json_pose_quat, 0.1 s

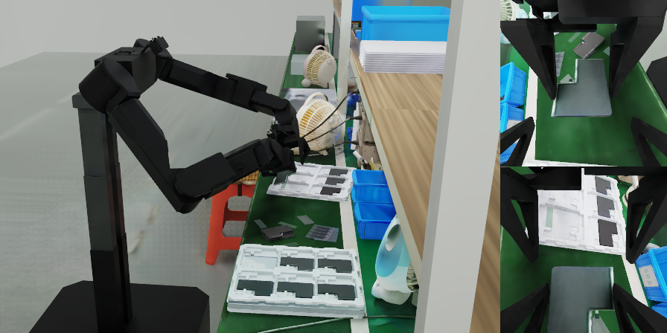R 487 38 134, 35 67 -65, 93 -16 34, 65. L 493 83 139, 8 -79 -61, -93 17 -34, 99. Camera 579 -1760 805, -11 93 -34, 99 11 0
{"right": {"position": [0.487, 0.038, 0.134], "rotation": [0.128, -0.649, -0.636, -0.398], "gripper": 0.065}, "left": {"position": [0.493, 0.083, 0.139], "rotation": [0.218, 0.517, -0.732, 0.385], "gripper": 0.099}}

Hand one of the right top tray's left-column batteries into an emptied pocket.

{"right": {"gripper": 0.052}, "left": {"position": [0.493, 0.074, 0.137], "rotation": [0.223, 0.514, -0.731, 0.388], "gripper": 0.100}}
